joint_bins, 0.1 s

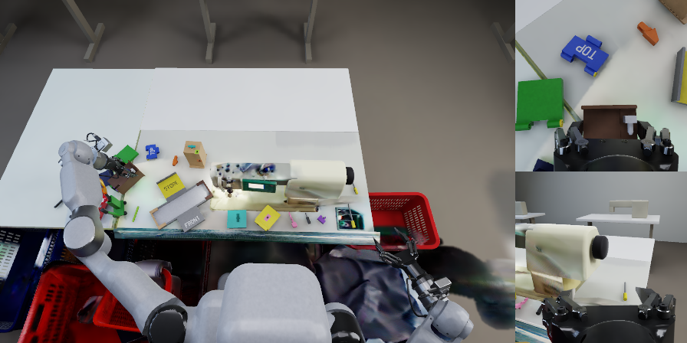R joints -107 68 100 117 37 -24 -66, 294 -447 188, 89 36 -29, 37 -93 -1, 88. L joints 156 37 -117 -26 -28 18 76, 596 589 53, 24 -21 -95, -66 -75 0, 71. Camera 59 -20 1171, 43 3 -90, 2 -100 -2

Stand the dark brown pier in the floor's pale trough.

128 128 128 128 128 128 128 255 124 128 129 127 130 130 131 88
